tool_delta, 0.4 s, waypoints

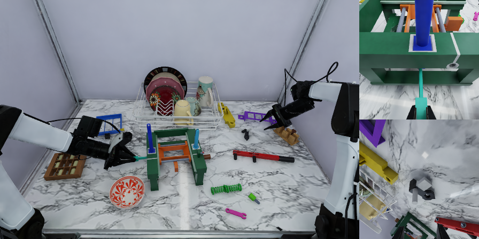R 382 561 646, -60 77 21, 42 53 -74, 34. L -167 579 463, 86 50 12, 15 -3 -99, 11. Camera 652, 1 64 77, 100 -2 0

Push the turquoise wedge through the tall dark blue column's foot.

R500500500500500500501 L501500496499503501489
